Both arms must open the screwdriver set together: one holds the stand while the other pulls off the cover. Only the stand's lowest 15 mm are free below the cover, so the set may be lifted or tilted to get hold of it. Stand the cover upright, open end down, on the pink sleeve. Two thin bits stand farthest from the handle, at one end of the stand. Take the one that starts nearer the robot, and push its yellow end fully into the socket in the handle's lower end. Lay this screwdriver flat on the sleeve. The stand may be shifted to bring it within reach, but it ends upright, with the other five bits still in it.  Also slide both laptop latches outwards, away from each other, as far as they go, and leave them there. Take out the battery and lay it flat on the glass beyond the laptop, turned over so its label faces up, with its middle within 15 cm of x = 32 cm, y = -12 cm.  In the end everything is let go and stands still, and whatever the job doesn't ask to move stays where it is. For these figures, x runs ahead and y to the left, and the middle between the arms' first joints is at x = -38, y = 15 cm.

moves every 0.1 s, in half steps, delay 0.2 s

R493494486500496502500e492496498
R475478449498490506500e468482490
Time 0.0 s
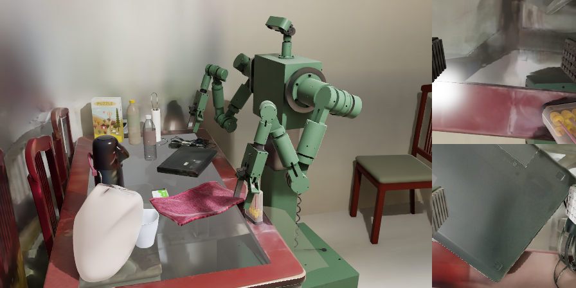C520 R464681799471595488465501594088e505669821 L521683591474596491467500595085e575666604

R457460408496482508500e441466485
R454448383496476508500e423448480
R465444376498476508500e419436478
R478448383500478506500e423430478
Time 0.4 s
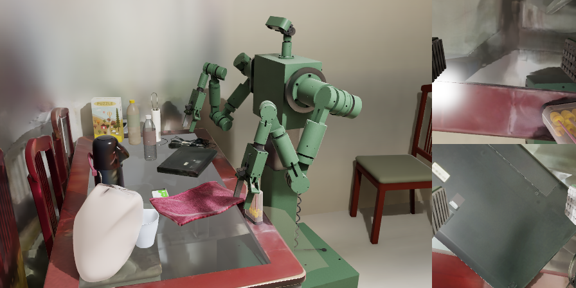C520 R458675783469593482455502589087e497664819 L521683591474596491467500595085e575666604

R489456401502482502500e431430480
R496468434504488500500e449442485
R498482464502494500500e470464492
R501494488e490486497
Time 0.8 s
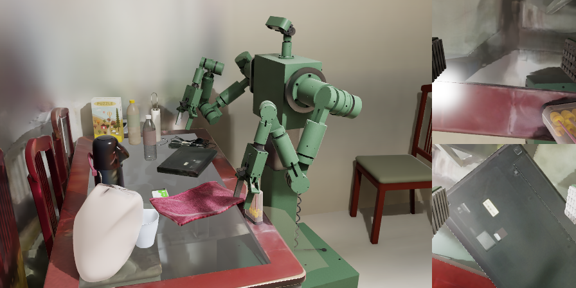C520 R454665760469592478442500582087e482650815 L521683591474596491467500595085e575666604

hold
hold
hold
hold
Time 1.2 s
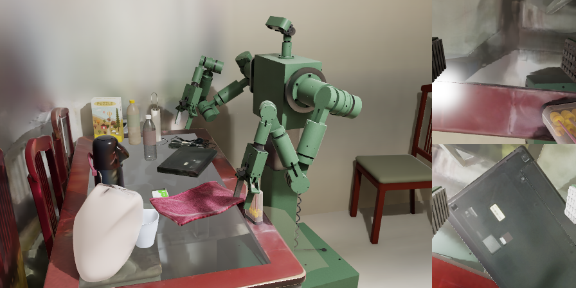C520 R454664757469593477441500581087e479647814 L521683591474596491467500595085e575666604

R496510504500508496500e502502502
R489534517499526484500e509512511
R484562535497548474500e519524521
R481588553500566468500e526532531
R482604565504574464500e530534536
R490610576506574466500e534534536
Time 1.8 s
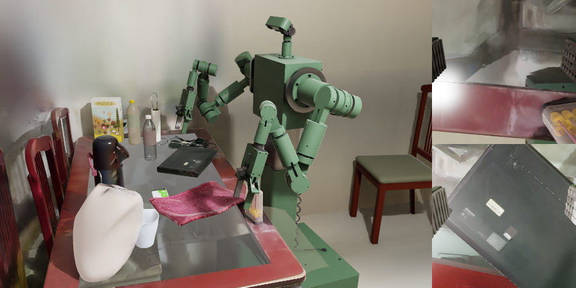C520 R451674762478596484466508594087e482650817 L521683591474596491467500595085e575666604

R498602576508568470500e534532536
R505582564509556476500e527522527
R506550542507534486500e517514517
R501518516502510496500e508506506
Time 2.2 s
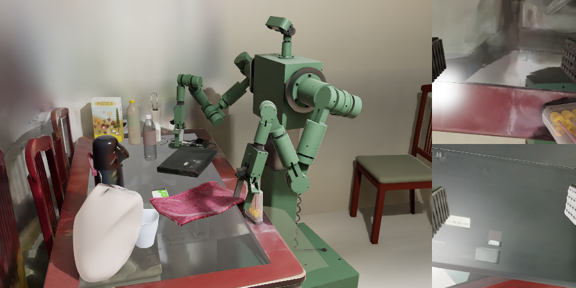C520 R449696777496600495521506598087e488657824 L521683591474596491467500595085e575666604

R500504502
hold
hold
hold
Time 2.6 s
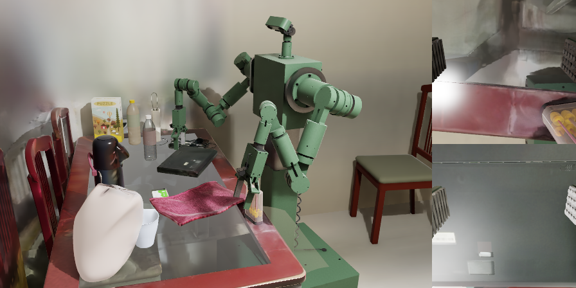C520 R450700781499600497530503595087e490658826 L521683591474596491467500595085e575666604

R496510502
R492522502
R492526502
R492526504
R490526503
R490526501
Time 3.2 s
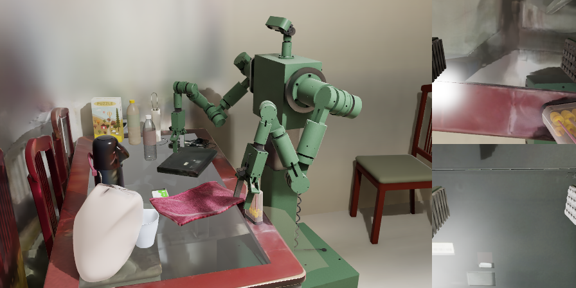C520 R448704781499600497530503595087e491659827 L521683591474596491467500595085e575666604

R492526502
R496518504
R500512506
R502514506
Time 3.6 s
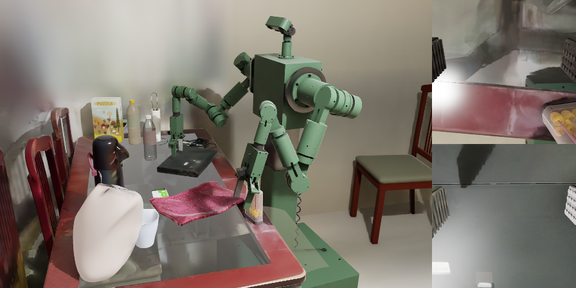C520 R446710781499600497530503595087e492660829 L521683591474596491467500595085e575666604

R502512506
R502508504
R500508502
R500508500
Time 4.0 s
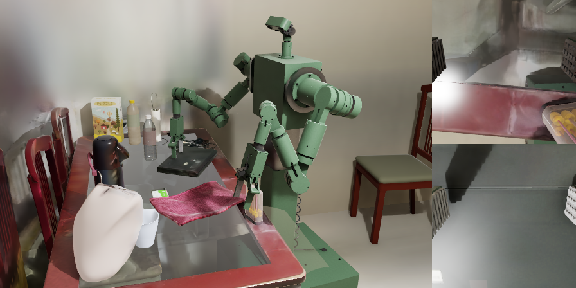C520 R446712782499600497530503595087e494661830 L521683591474596491467500595085e575666604

R502504504
R504500508
R503500510
R501500510
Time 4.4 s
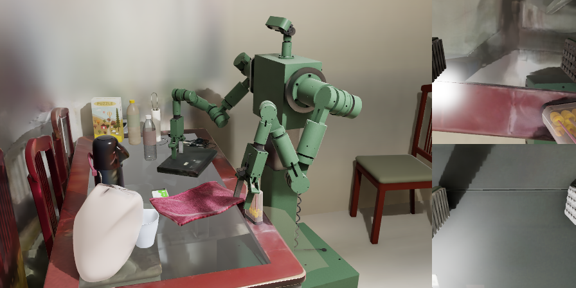C520 R447713783499600497530503595087e494661831 L521683591474596491467500595085e575666604

R502500508
R504500508
R503500510
R503500510
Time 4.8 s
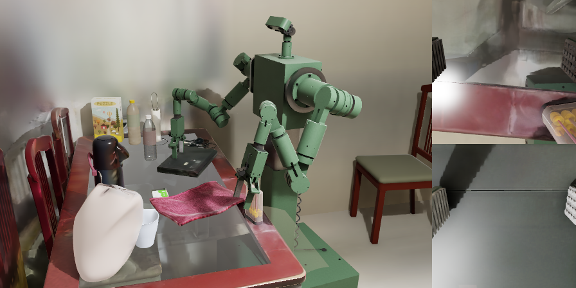C520 R447713785499600497530503595087e495661832 L521683591474596491467500595085e575666604

R502500506
hold
R498496496
R497492490
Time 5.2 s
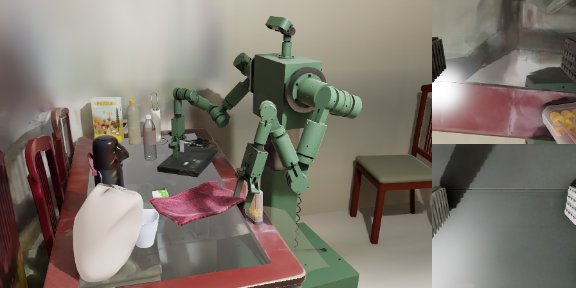C520 R448713786499600497530503595087e495661833 L521683591474596491467500595085e575666604

R501484488
R507478488
R507476486
R507476488
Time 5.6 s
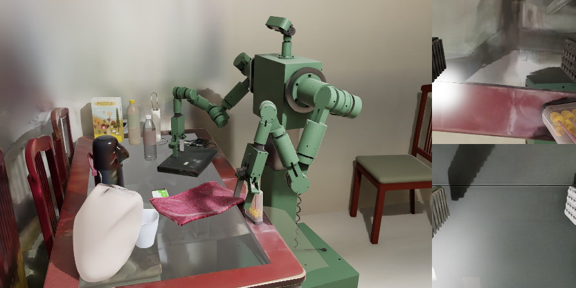C520 R448711785499600498530502595087e494661831 L521683591474596491467500595085e575666604

R507476488
R505476488
R503482490
R500494496
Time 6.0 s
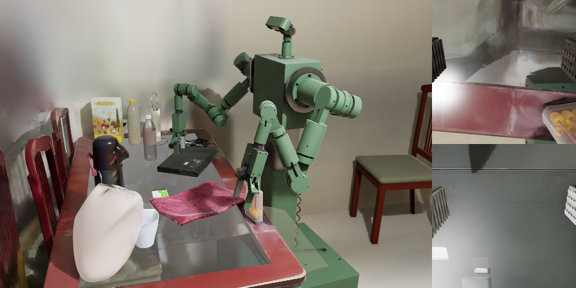C520 R449706782499600498530502595087e493660829 L521683591474596491467500595085e575666604

hold
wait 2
R494506492
R489512483502500498500
R487512481
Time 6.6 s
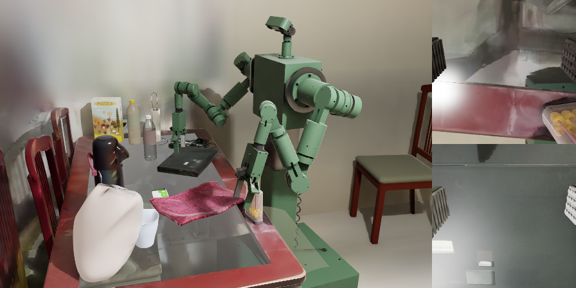C520 R449704781499600498530503595087e492659827 L521683591474596491467500595085e575666604

R485512481504500500500
R485514483
R485512481504500498500
R485512481
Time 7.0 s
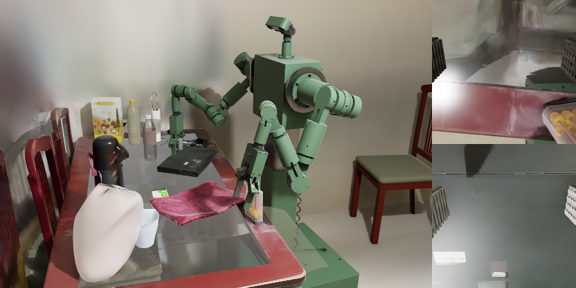C520 R446707777500600500530500595087e490658824 L521683591474596491467500595085e575666604

R485512481502500500500
R493508490
R496508494
R496514494
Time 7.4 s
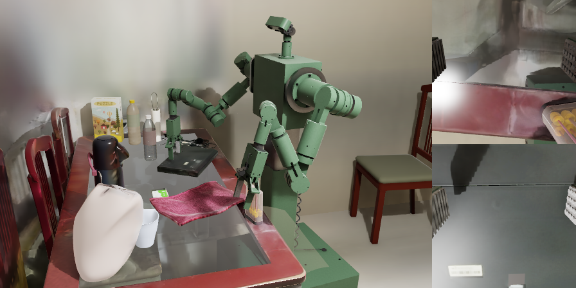C520 R443710773501600502530498595087e488657820 L521683591474596491467500595085e575666604

R498512496
R500508498
R500508500
R500508500
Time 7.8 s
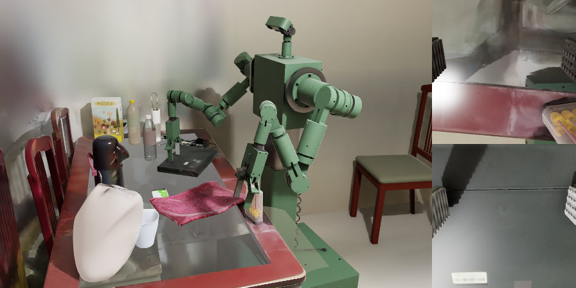C520 R443712772500600502530498595087e488657819 L521683591474596491467500595085e575666604

R500504496
R498500492
R497500490
R496500492
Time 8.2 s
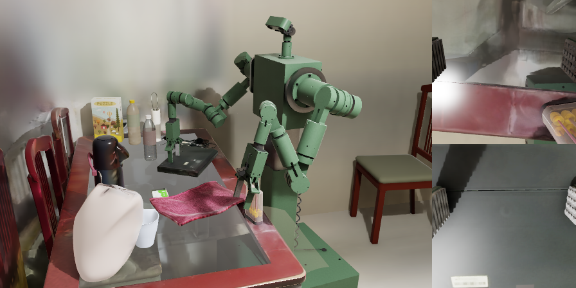C520 R443713772501600502530498595087e489657819 L521683591474596491467500595085e575666604

R496500492
R497500490
R499500490
R498500492
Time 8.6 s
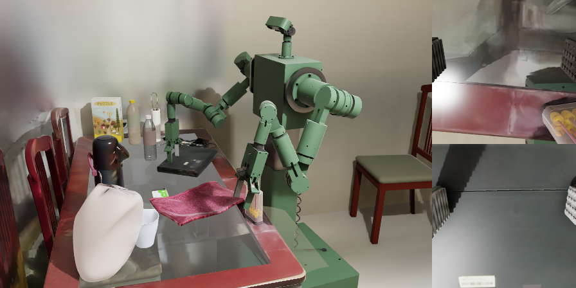C520 R442713770501600502530498595087e488656818 L521683591474596491467500595085e575666604

R498500494
hold
R502496504
R503492510
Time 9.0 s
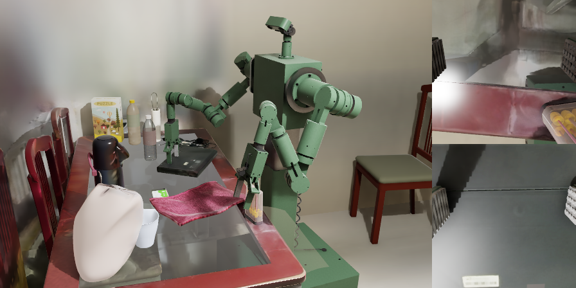C520 R442713769501600502530498595087e488656817 L521683591474596491467500595085e575666604

R508484508
R512478505
R512476505
R510476505
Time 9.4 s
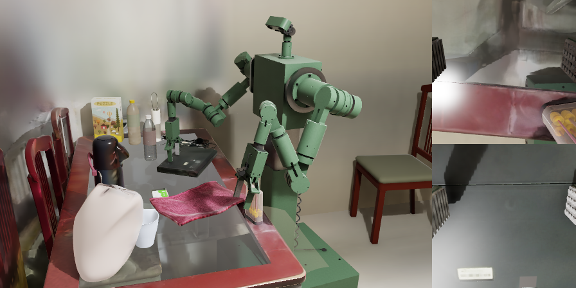C520 R443711770501600502530498595087e488656817 L521683591474596491467500595085e575666604

R510476503
R512476505
R508484502
R502494500
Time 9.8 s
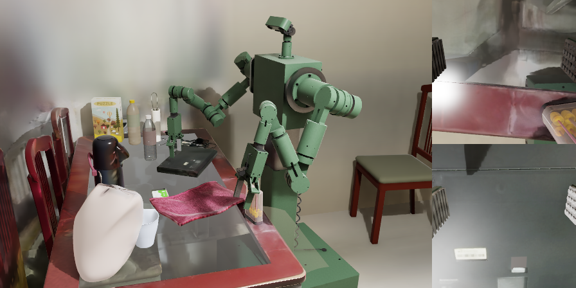C520 R446705771501600502530498595087e487656817 L521683591474596491467500595085e575666604

hold
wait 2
R496500504505500514460
R492502508508500528460
R496504508510500531460
